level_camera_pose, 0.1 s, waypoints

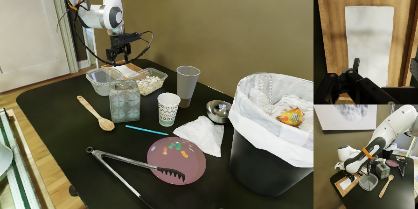R -181 438 1029, 6 100 7, -71 9 -69, 79. Camera 504, 3 57 82, 100 -5 0
R455610507506600507429509431079

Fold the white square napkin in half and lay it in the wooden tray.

R454592502505600506428508431089
